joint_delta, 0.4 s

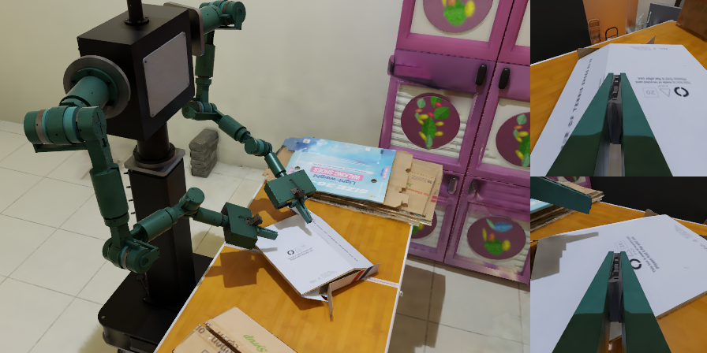R joints -83 83 31 -88 -48 47 70, 372 -38 118, 77 44 -46, 50 -87 0, 0. L joints 79 115 -87 -68 -8 20 34, 455 75 122, 71 -55 -43, -61 -79 1, 0. Camera 789 -1239 1211, -29 77 -56, 94 35 0

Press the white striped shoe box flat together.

R491523512586429447568500 L488472518579459433512501
